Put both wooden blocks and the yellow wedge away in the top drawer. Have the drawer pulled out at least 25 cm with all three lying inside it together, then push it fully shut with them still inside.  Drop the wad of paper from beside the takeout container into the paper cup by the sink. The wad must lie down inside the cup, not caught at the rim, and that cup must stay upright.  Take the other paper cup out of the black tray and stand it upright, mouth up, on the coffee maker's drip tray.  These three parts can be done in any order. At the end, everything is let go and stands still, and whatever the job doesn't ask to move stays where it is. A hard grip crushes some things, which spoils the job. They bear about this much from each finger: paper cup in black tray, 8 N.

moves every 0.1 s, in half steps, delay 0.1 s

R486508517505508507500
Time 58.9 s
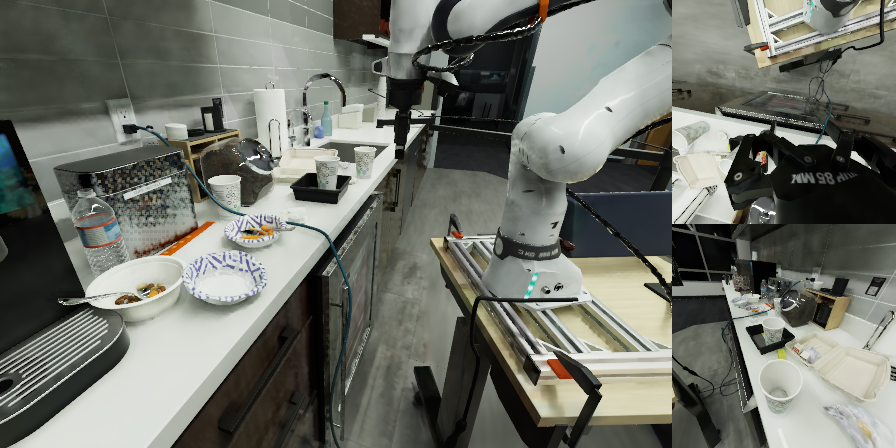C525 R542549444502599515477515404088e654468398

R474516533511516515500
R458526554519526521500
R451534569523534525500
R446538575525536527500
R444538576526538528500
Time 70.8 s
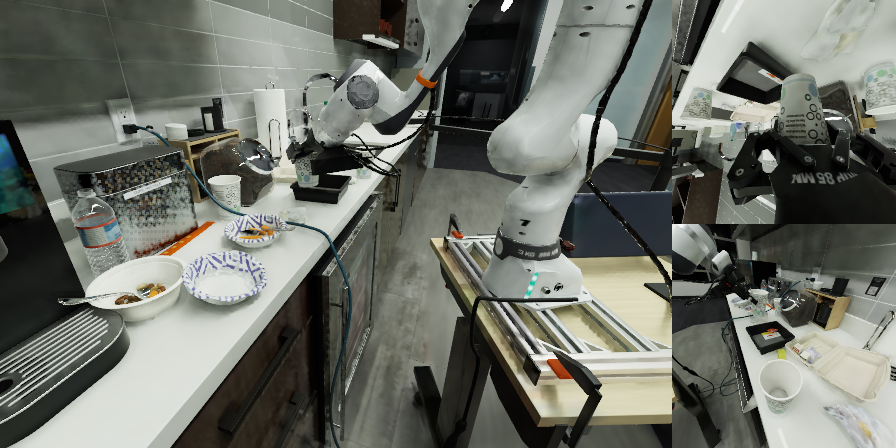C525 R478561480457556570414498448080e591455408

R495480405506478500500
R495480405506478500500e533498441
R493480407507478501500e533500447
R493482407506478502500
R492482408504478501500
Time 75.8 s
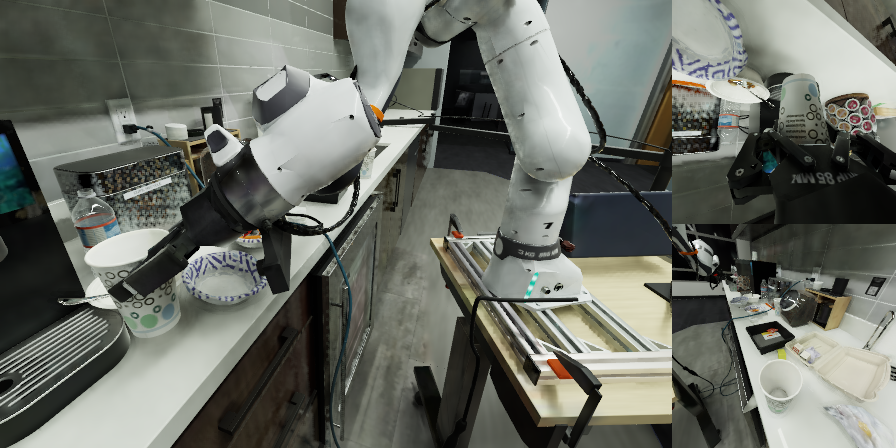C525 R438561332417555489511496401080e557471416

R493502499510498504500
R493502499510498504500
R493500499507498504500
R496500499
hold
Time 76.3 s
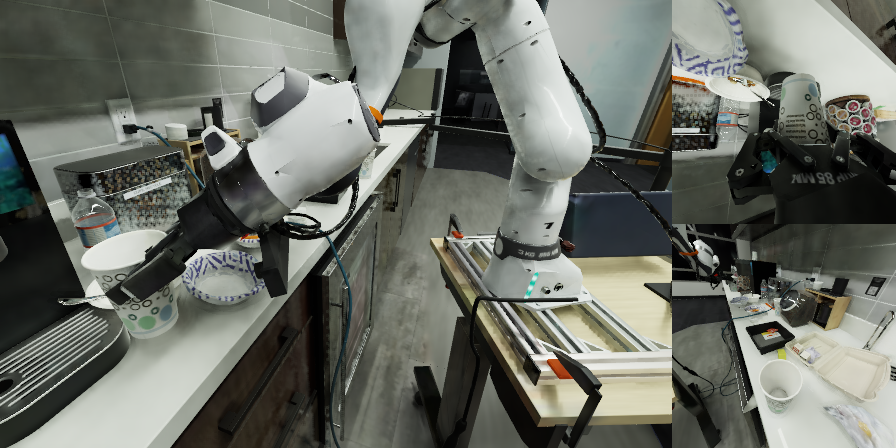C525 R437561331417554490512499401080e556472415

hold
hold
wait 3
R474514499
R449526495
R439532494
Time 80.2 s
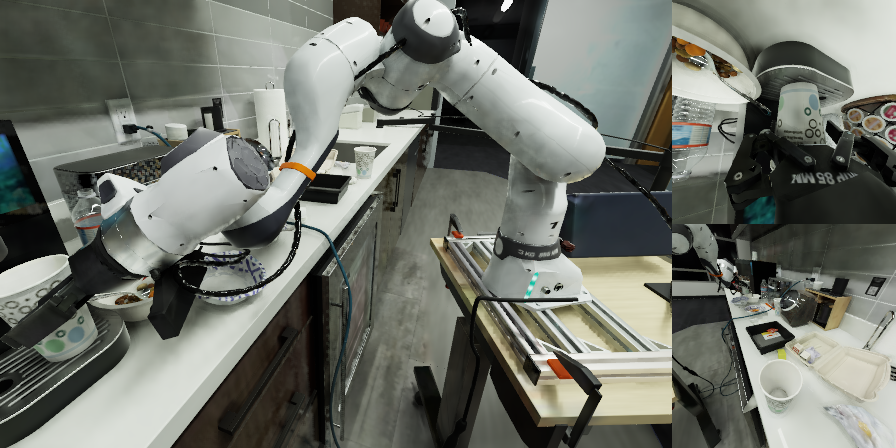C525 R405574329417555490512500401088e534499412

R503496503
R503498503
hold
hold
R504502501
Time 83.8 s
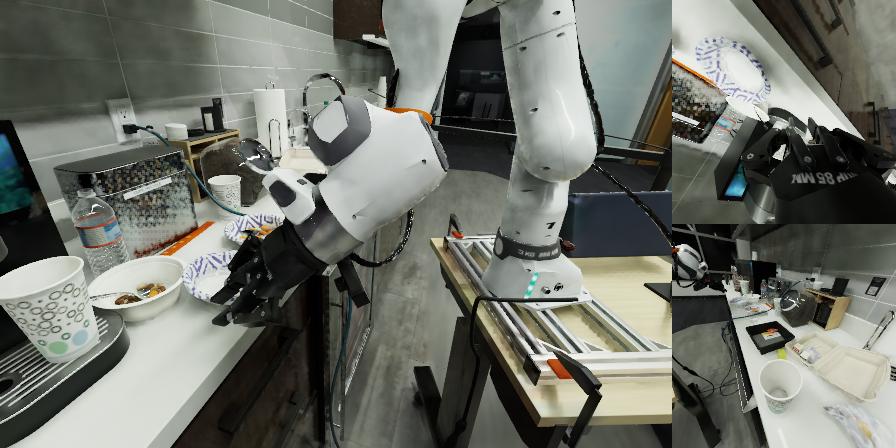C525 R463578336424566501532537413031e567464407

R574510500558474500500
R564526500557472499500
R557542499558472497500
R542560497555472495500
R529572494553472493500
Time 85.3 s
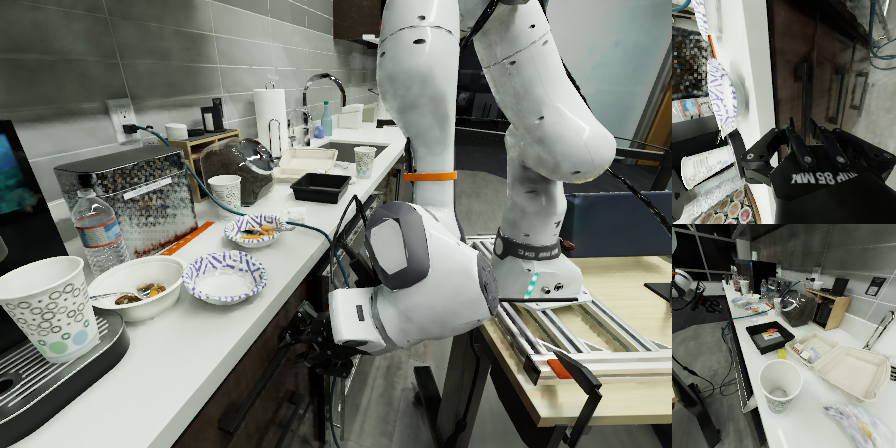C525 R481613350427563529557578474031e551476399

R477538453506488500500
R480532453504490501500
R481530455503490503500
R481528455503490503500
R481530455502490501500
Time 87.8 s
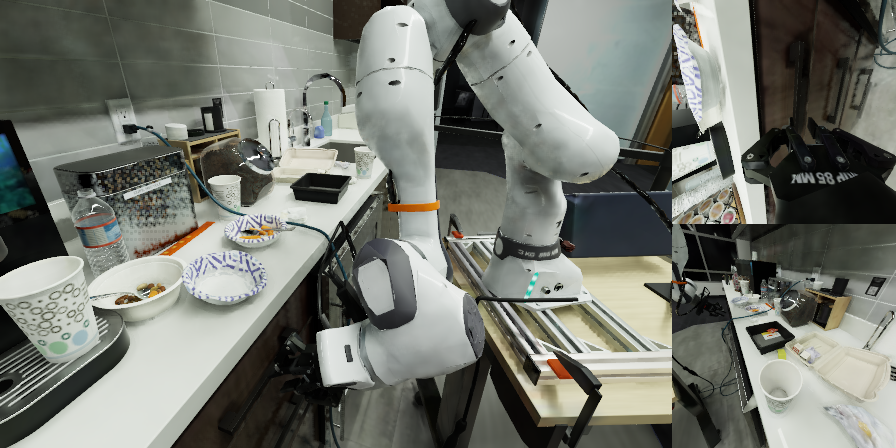C525 R477622345426562527558579478031e542487396

R504498501
R502496501
R502496501
R502496501
R502496501
R500496500
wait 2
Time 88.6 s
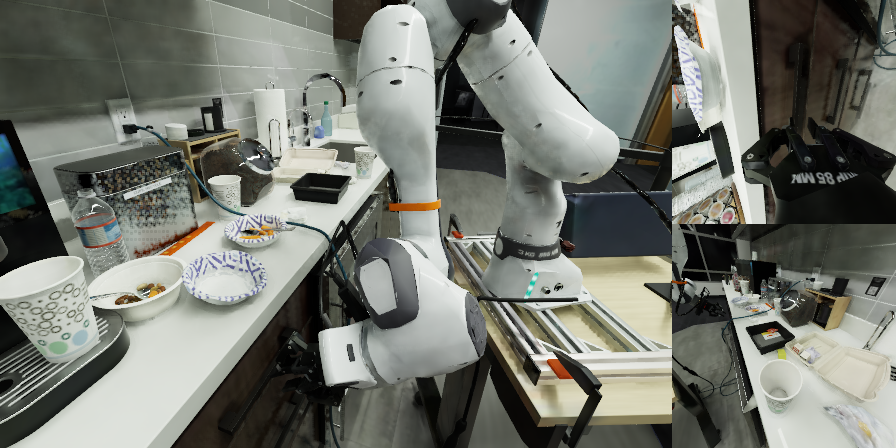C525 R478622345426562527558579479031e543486397

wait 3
R486512509
R471520518
R460528521
R452536522
R456540514
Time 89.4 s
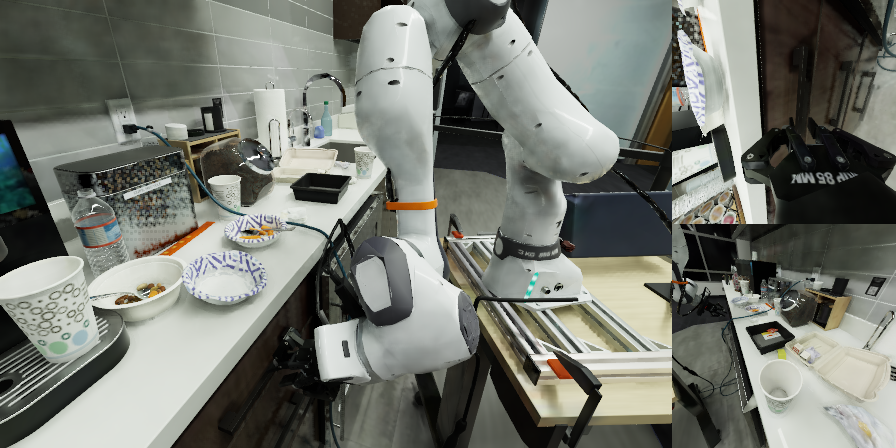C525 R475622348425560528557580479031e542486397

R459546507495498496500
R463548503497498495500
R466550500497498495500
R473544495497498495500
R480538493497496495500
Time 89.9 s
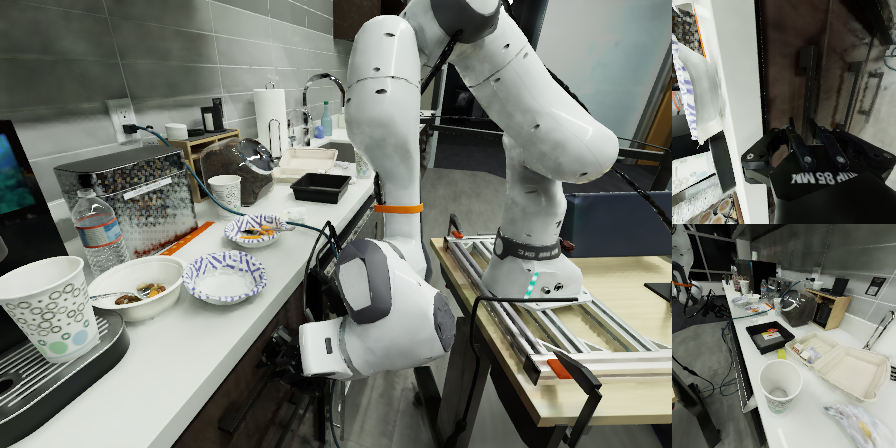C525 R470625351425560529556580479031e541489399

R484534491498496496500
R485530493
R485528493498498496469
R485528493498498496469
R485524495498498496471
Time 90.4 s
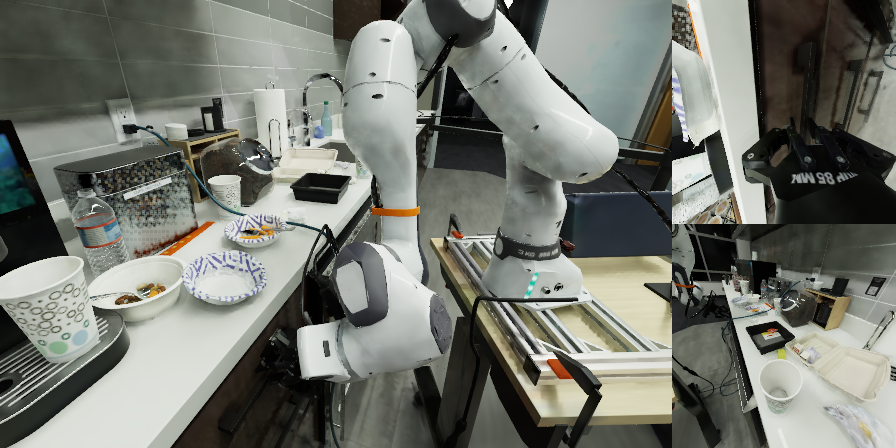C525 R470627351426561527557579479024e540490399

R480516499500500500481
R476508500500500500488
R476508500500500500488
R476508500500500500488
R476508500
R476508500
R476508500
R476508500
R506508490
R534508479
R545508476
R573508465
R600508455
R621508449
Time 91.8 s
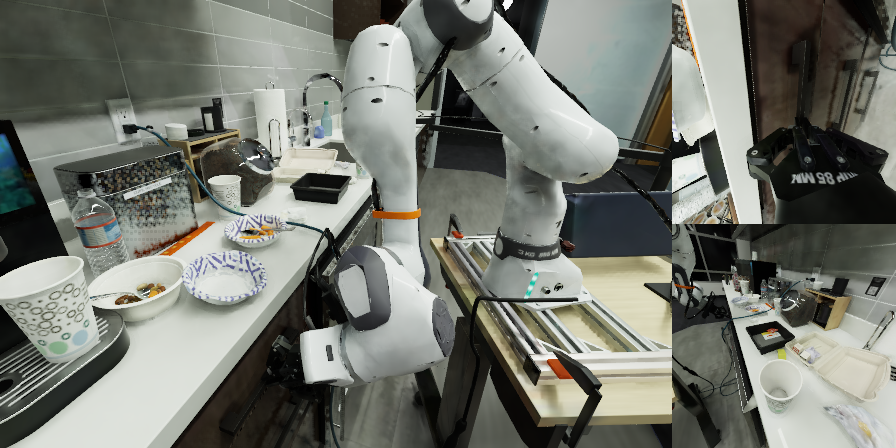C525 R472628350426562527558579479013e539491398

R634508444
R641508442
R638508442e523486440
R636508444e523488437
R635508442
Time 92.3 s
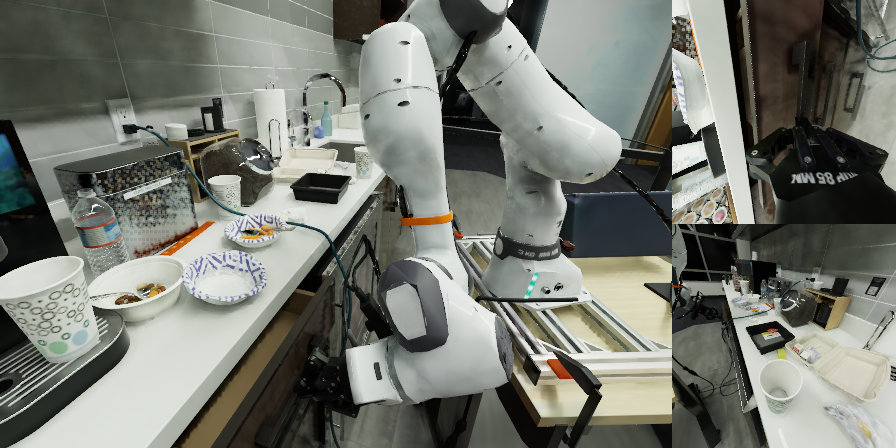C525 R488628344426560529557580479013e541490393

R631508444
R631508444
R631508444497496497490
R627508446
R629508446
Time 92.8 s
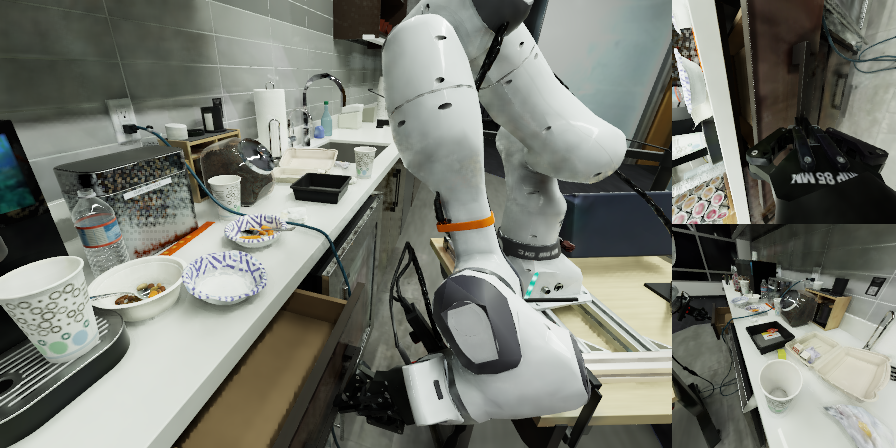C525 R505628337426561529557580479013e544489384

R629508446
R625508447
R598508458e518508449
R588508460e518508452
R580508463
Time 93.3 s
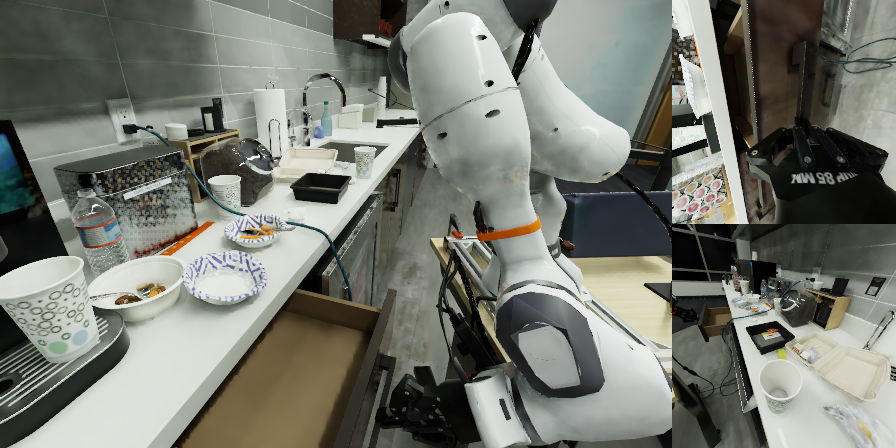C525 R521628332426561529557579479013e546490377

R576508465
R569508467
R567508468
R562508469
R557506470
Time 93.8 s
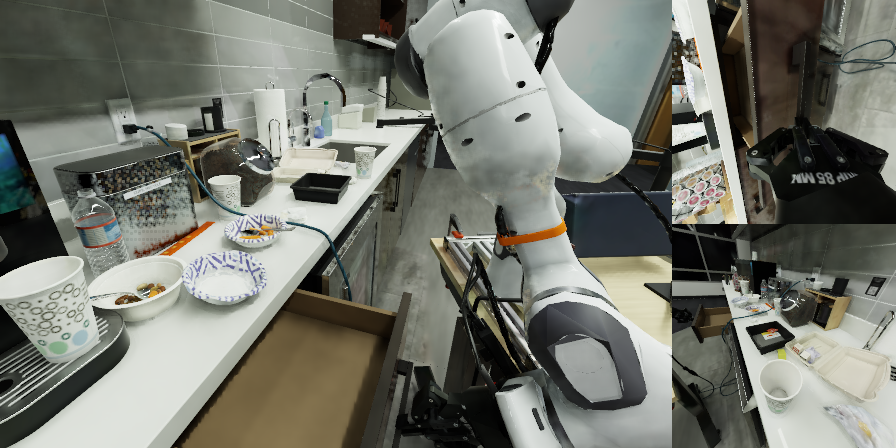C525 R528628329426561528557579479013e548490373

R556506472
R553506472
R553506472
R552506474
R545506476
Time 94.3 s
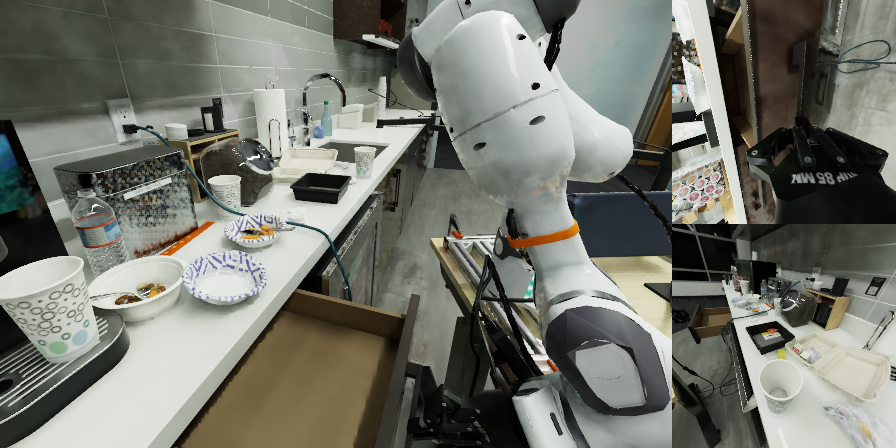C525 R532629327426561528557579479013e549491371

R541506477
R537506479
R533506481
R533506481
R533506481
R533506481
R533506481
R533506481497498497521
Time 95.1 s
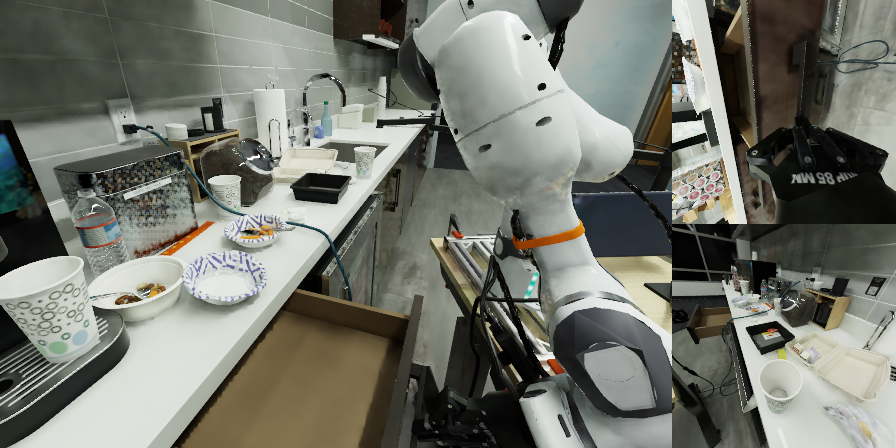C525 R534629327426561528557579479013e549491370

R533506481497498497521
R533506481497498497521
R525504487497500500513
R511502496
R500498503
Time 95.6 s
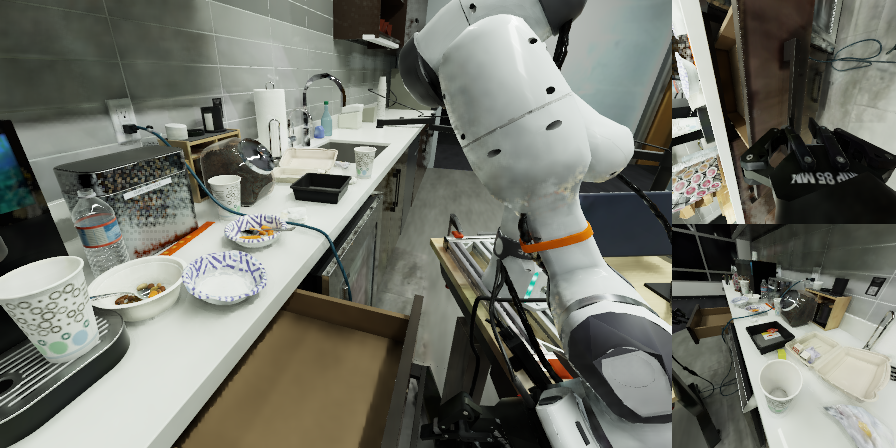C525 R538630324426563525559578479034e549492369

R495496509
R492494509
R494496510
R496496507
R498498506
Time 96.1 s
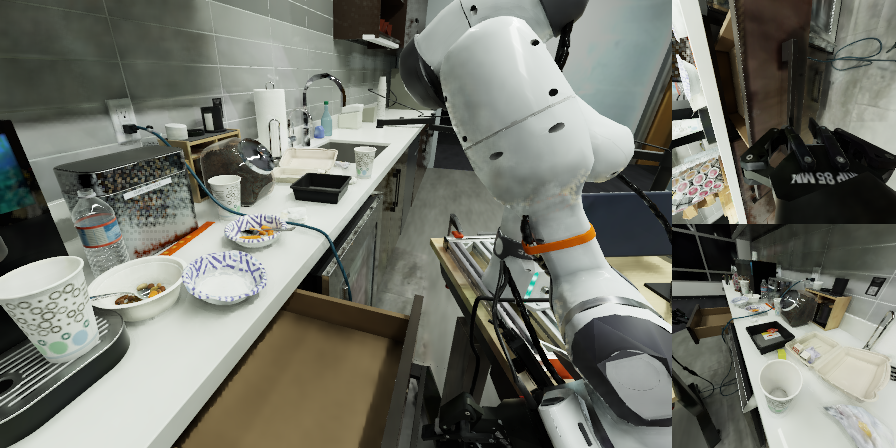C525 R538630324426562526558578478034e549492368

R497500503
R511464502
R525430498500500497500
R520388499493504486500
R504354501487504475500
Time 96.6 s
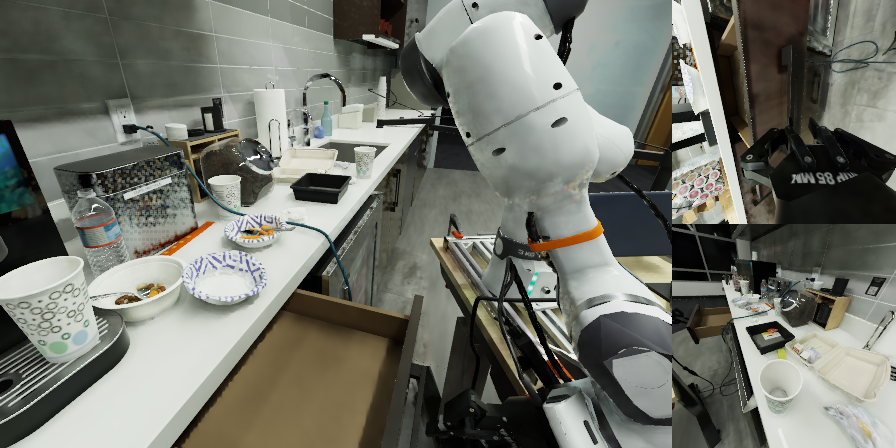C525 R541627324428563528559577476034e551489371

R478340523482504466500
R459346541480502465500e662314670
R457388553487498475500e659350625
R456420565492494482510
R474456557498492490510
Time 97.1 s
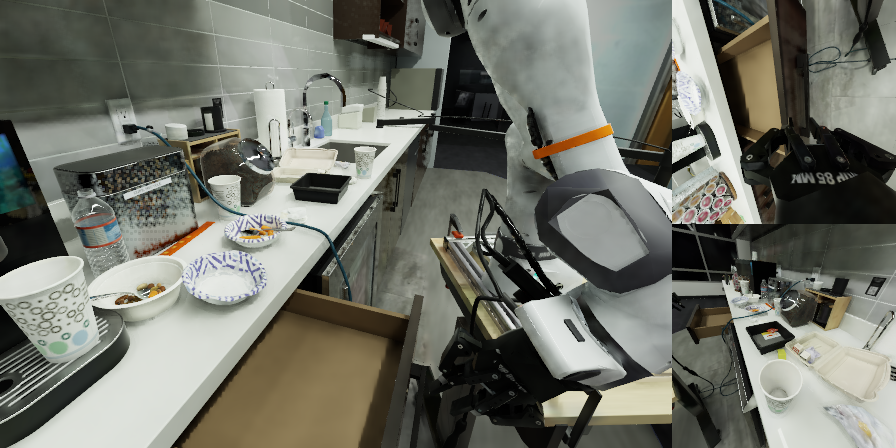C525 R538603324447581524571558461035e563468395

R478466553496494489508
R479476545498494490500
R467478556493496483500
R458482570490496478500
R454482574487498473500
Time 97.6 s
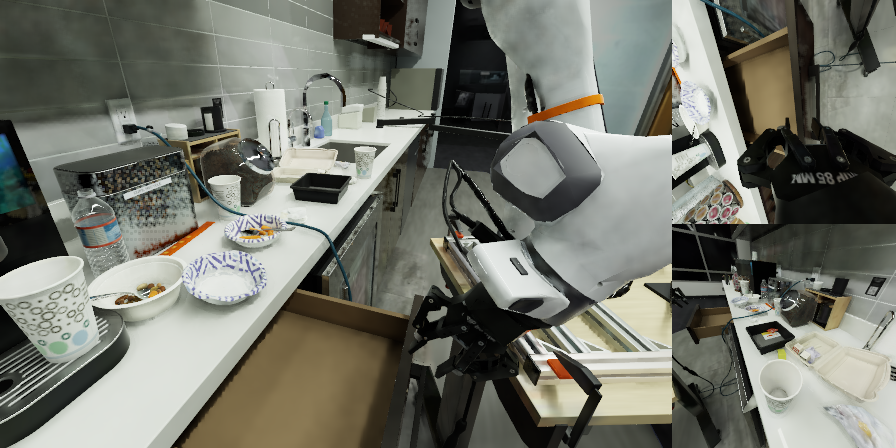C525 R533595333453586522574552457044e575460407

R455484573481500467500
R458480567476498466500
R461478564476498466500
R462476565477498469500
R464474569478498470500
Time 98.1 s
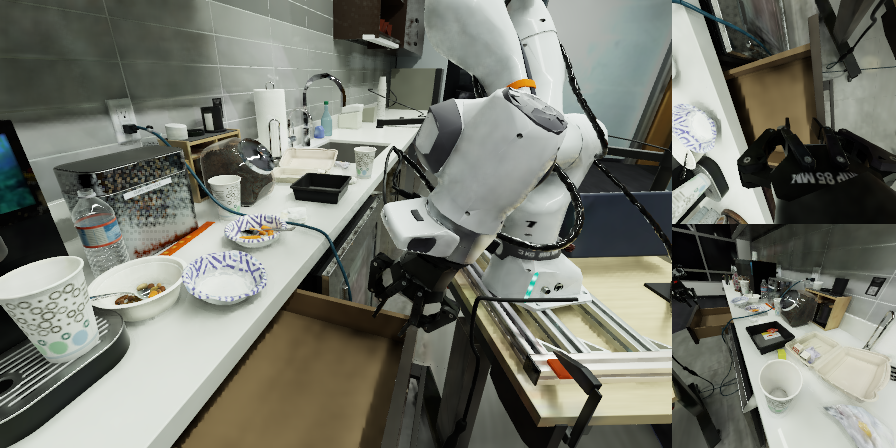C525 R522593349471594517579534449044e573466432

R467472569480498472500
R467470572480500472500
R463470574481500473500
R461470575481500473500
R462472581484498478500
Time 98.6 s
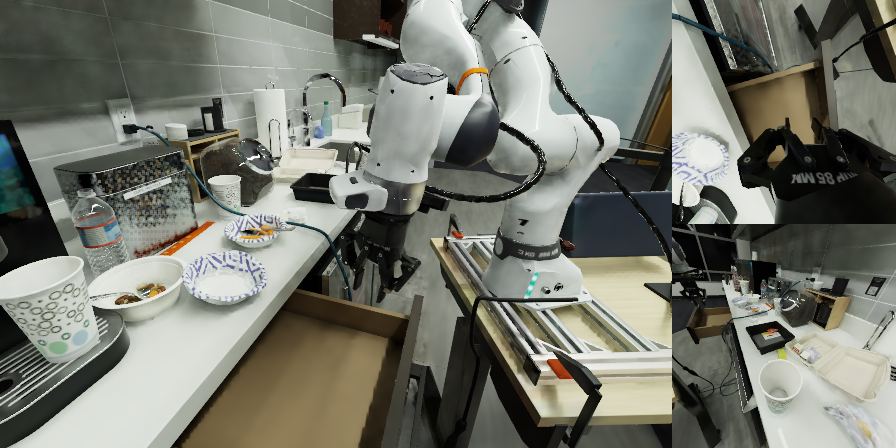C525 R516590364490599507581512442044e576476454

R463474582485498484500e550542567
R466474585488496490500e555534559
R469476590490496496500
R471476594492496501500
R472474593495496503500
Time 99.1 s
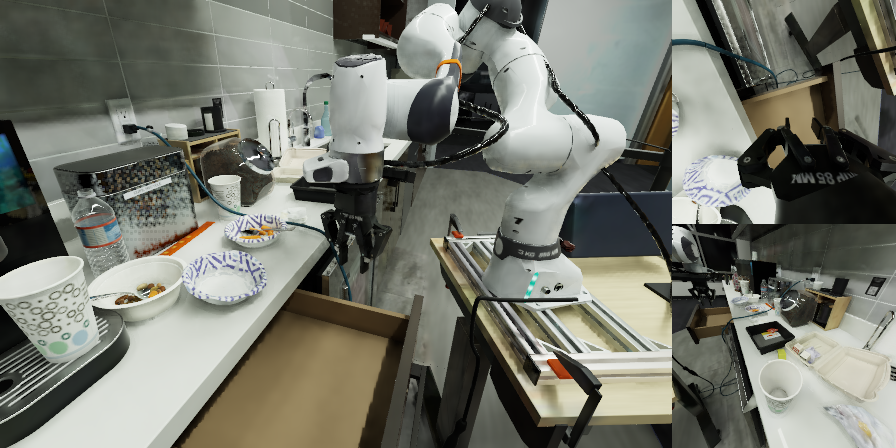C525 R510587382500600499580499439044e586484467

R477474594495494506500
R480472596496494507500
R481474598496494507500
R483474602498494509500
R485476603498494509500
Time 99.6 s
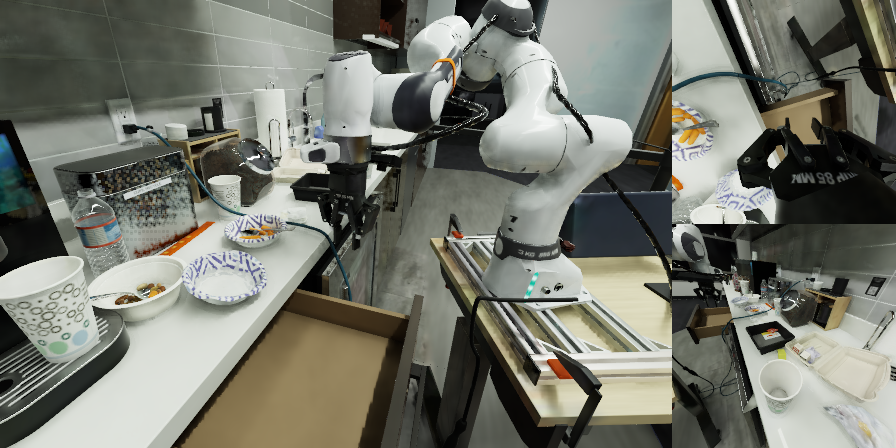C525 R508584397500600496579497438044e598488473

R485476603498494509500
R483478605499494510500e579518513
R482478606499494510500e574518509
R482478609501494511500
R484480610501494511500
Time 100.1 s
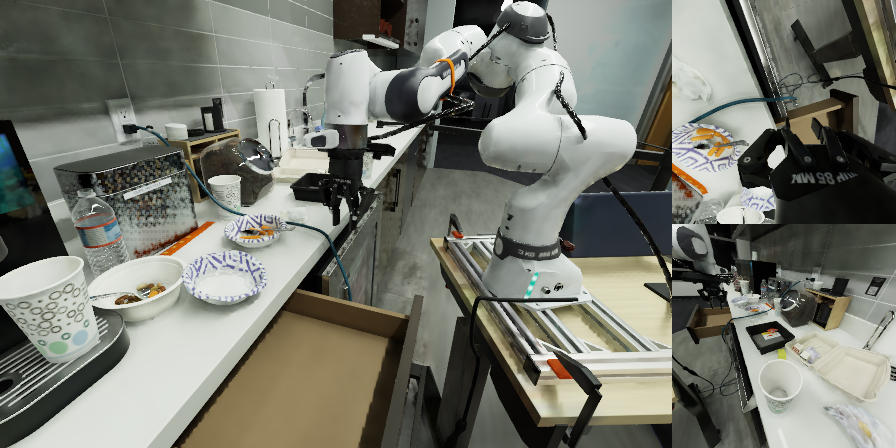C525 R507582414498600492578496438044e610492476

R484480610501494511500
R485482609499494510500
R484484610501496508500
R485488612501496508500e544516501
R485490612501496508500
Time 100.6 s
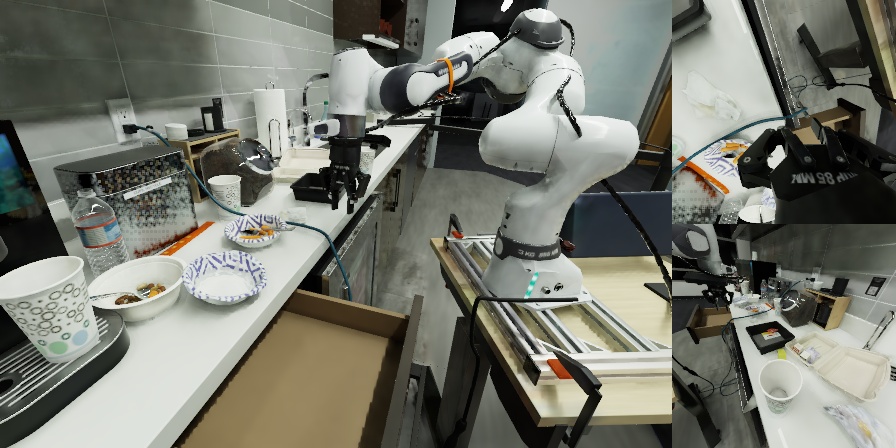C525 R506580432496599490578497437044e621496477

R485492614501494508500
R487492616501494508500
R487492613501494508500
R487492613501496508500
R488494614501496508500e518510500
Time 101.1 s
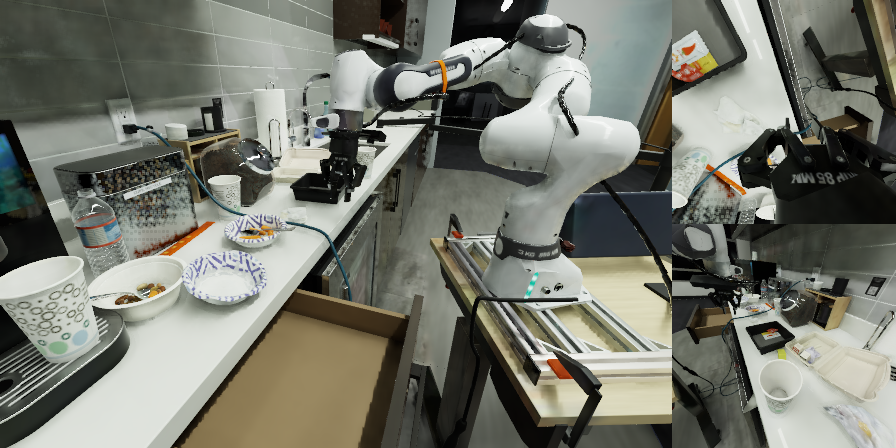C525 R505580450493599487577497436044e627498477

R488494614502496507500e514506499
R490494616502496507500
R490494616502496507500
R491492614500496506500
R493492615500494506500
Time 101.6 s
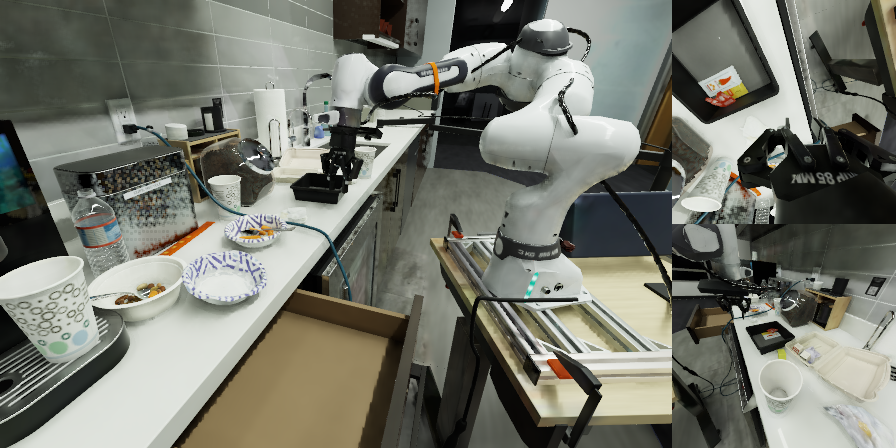C525 R503580468490598486576498435044e629501478

R493492615499494507500
R491492611498496506500
R491492611498496506500e488502505
R489492610498496506500e482500506
R486492610499496504500
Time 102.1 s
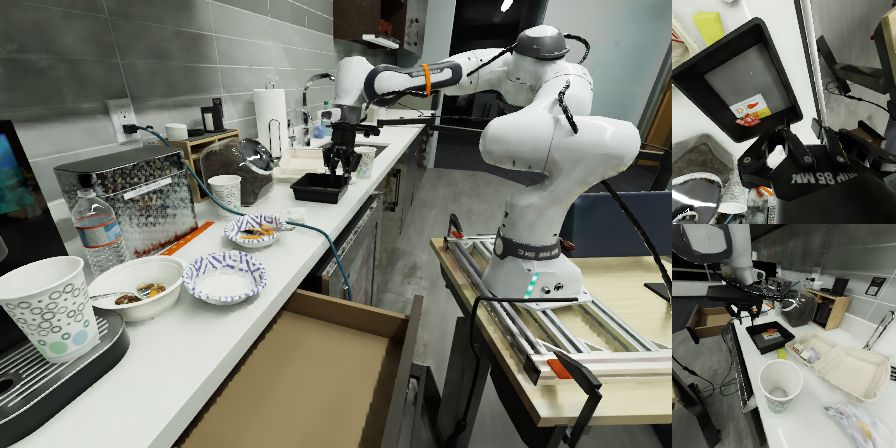C525 R503580487488598483576498435044e629504479

R485492612500496506500
R487490613500494503500
R487490613500494503500
R488490614499496504500
R487492616499496504500
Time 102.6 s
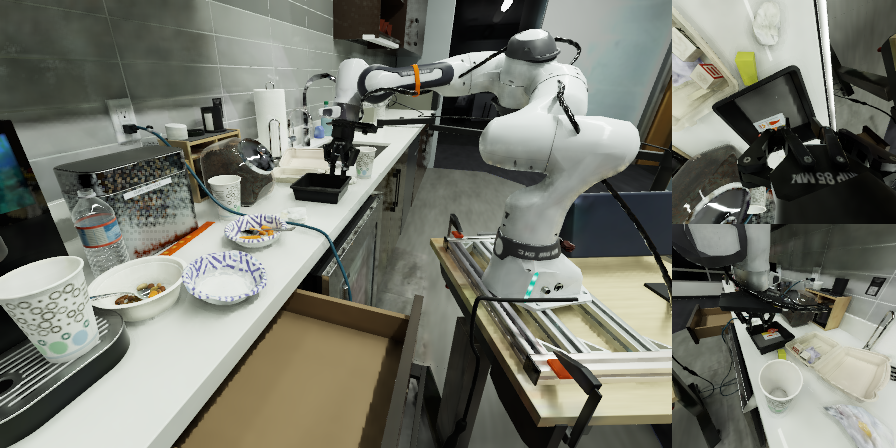C525 R502581505486597482575498434044e626506481

R488492614498496506500e455506512
R488492611498496506500e454504510
R490492606499496504500
R492490594
R493488581
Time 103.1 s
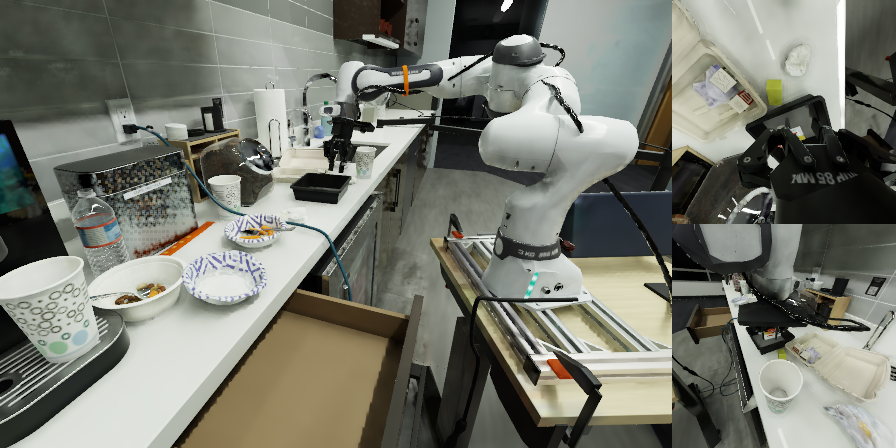C525 R501581522483596479574498433044e620508483

R493488569
R496490560
R498492551500496503500
R499492547
R502492544
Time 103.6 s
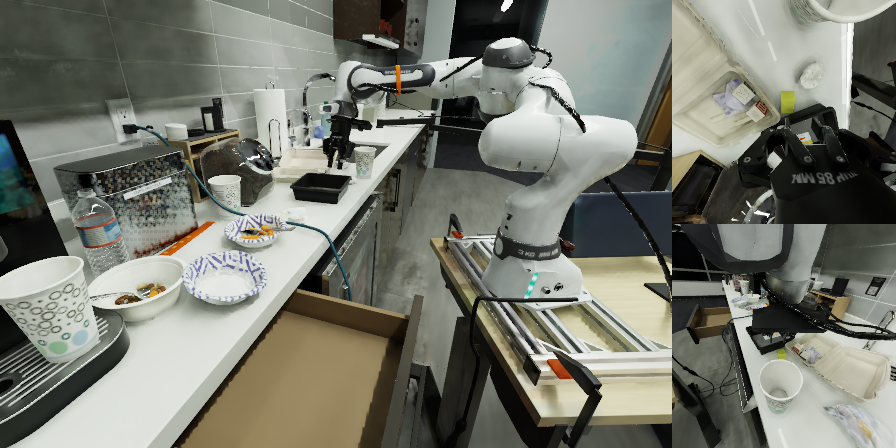C525 R500581531483596478574498433044e615510484

R503492542503496503500
R501492541503494503500
R503492540503494503500
R502492534503494503500
R502492528
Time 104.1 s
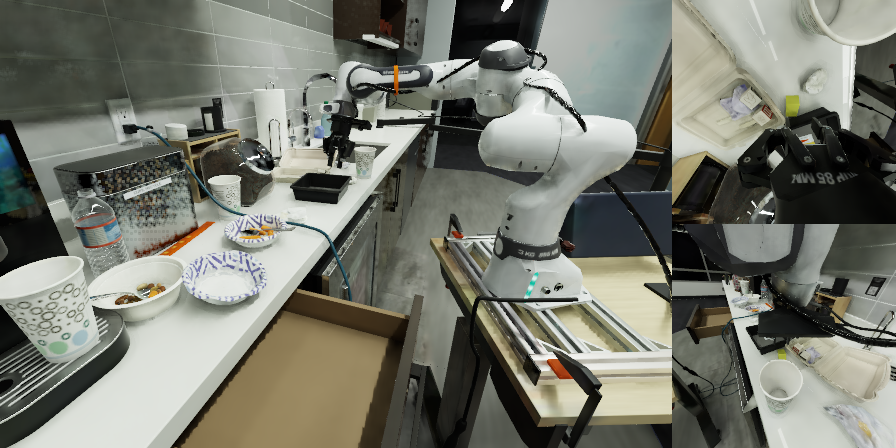C525 R500581535482596478574498433044e613511485

R503492524
R503492521
R503492521
R503494518
R502496513
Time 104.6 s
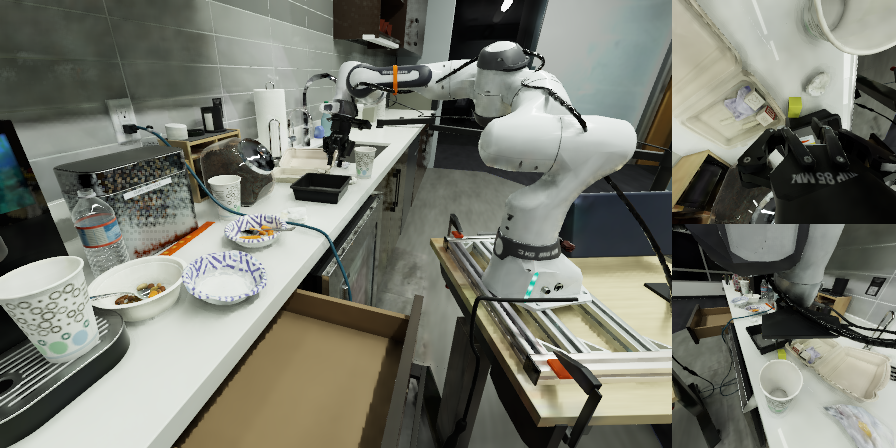C525 R500580537482596478575499434044e612511485

R503498505
hold
hold
hold
hold
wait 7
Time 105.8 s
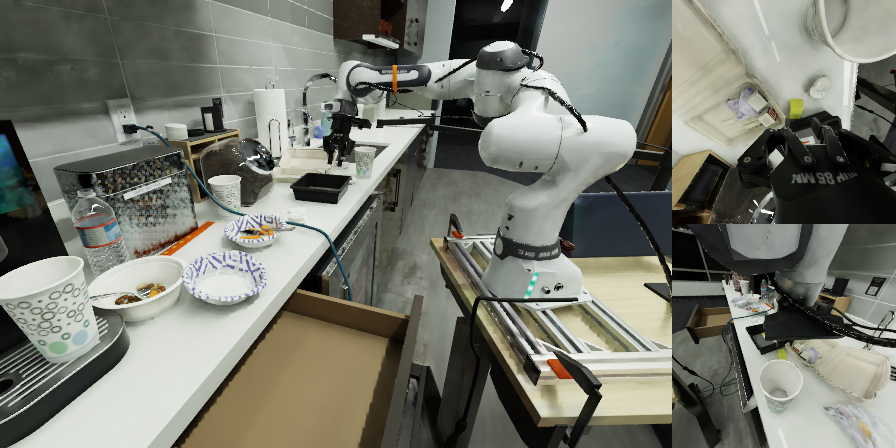C525 R500580538482596478576500435044e611511485

hold
hold
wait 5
R500520500509502492495
R503542500517500486495
R500570500521500481500
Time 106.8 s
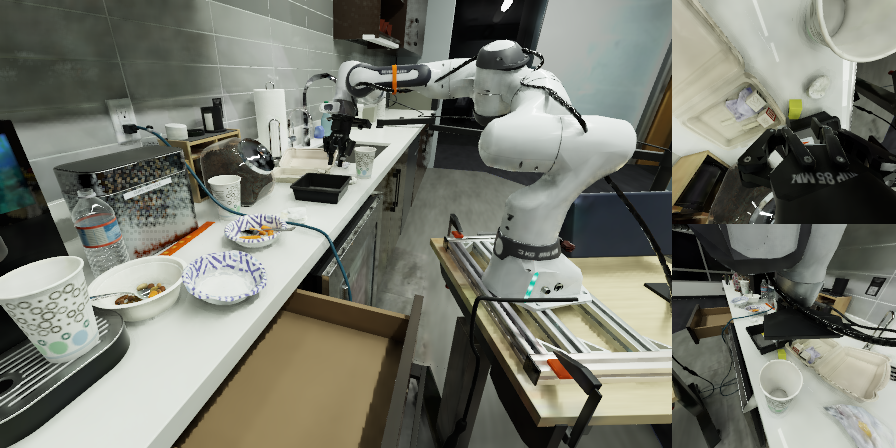C525 R501581537484596479576499436041e611511485

R492588501523502483500
R485570503519502490500
R482564503514502496500
R482556503510504501500
R485546503507504501500e493506502
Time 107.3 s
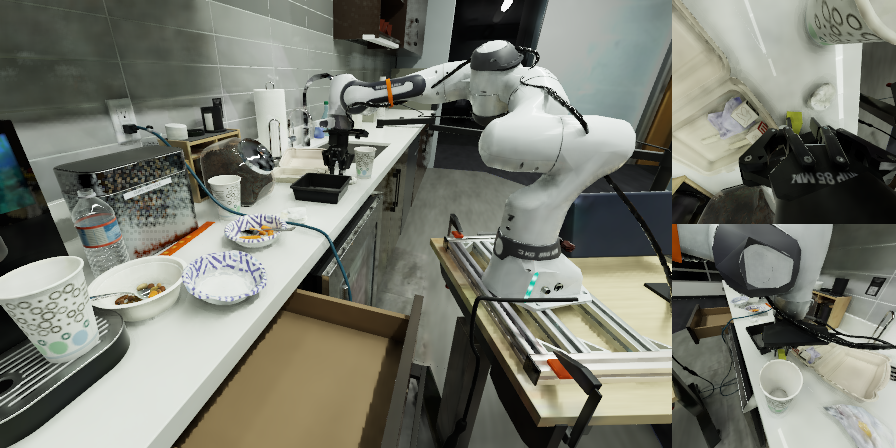C525 R502592536493599487577497436039e609510485

R485546503506504502500e493508502
R487546499
R490546496
R491544495500502500461
R492544493500502500461
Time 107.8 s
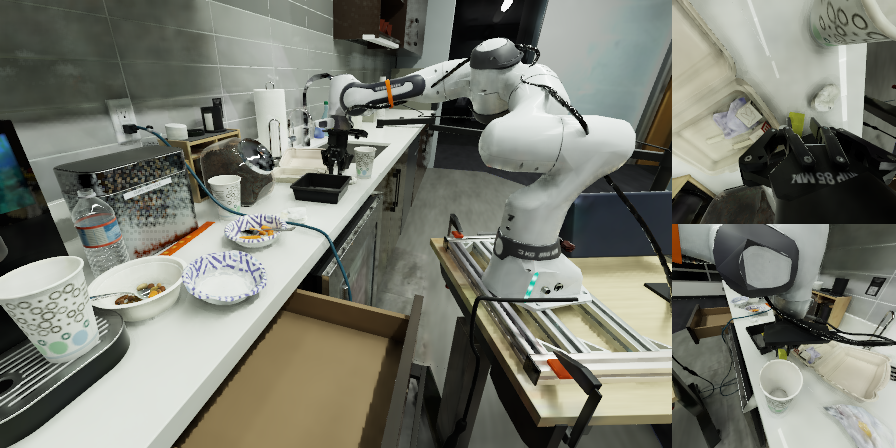C525 R500593537492599490577500436038e608509484

R494544492498502499463
R498546490498502499473
R498550487497502497482
R496554486497502497490
R495552488496502499495
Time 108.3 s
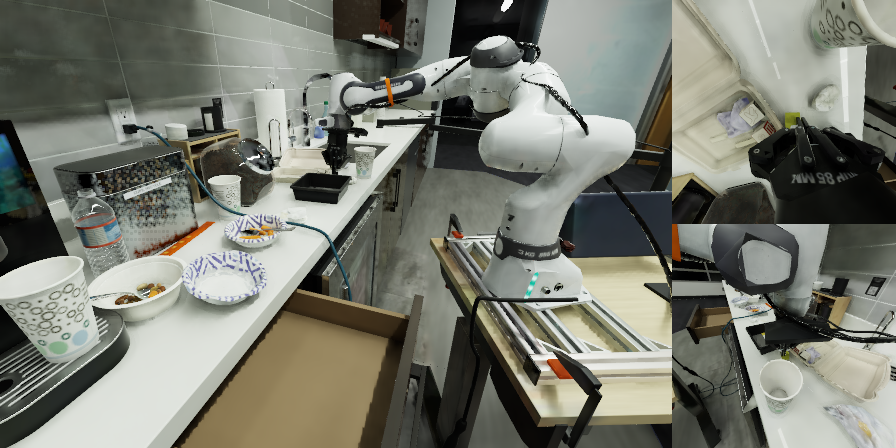C525 R501592538492599491577501436003e608508484

R491540486e496524507
R491540486
R491540486
R491540486
R491540486
R491540486
R491540486
R494504489
R495468490
R499440489
R499416489
R499406489
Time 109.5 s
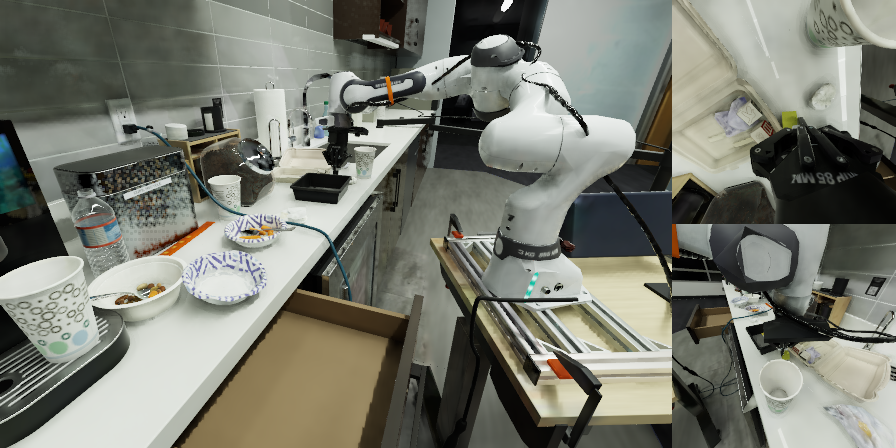C525 R501589537493599490577499436000e608507483

R501410487e504452480
R501440490e502464486
R501466493
R500486497
R500498497
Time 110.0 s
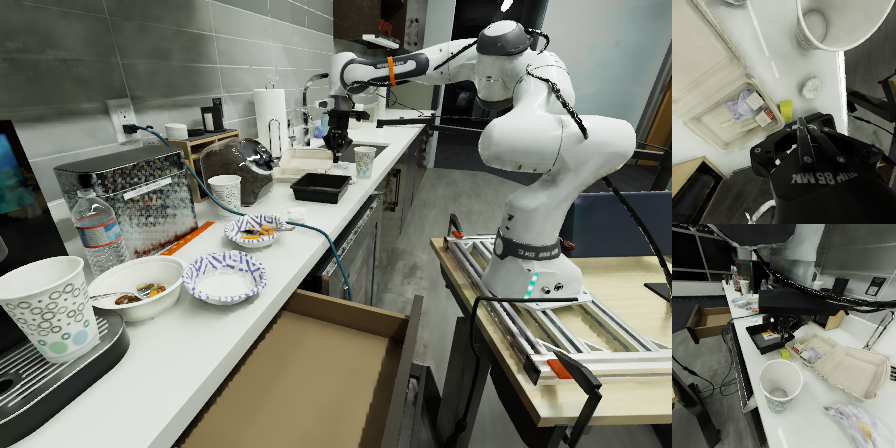C525 R501576536493599490576499435000e609500481

hold
R498502496
R497500497
R497500497
R497500497
R497500497
R497500497
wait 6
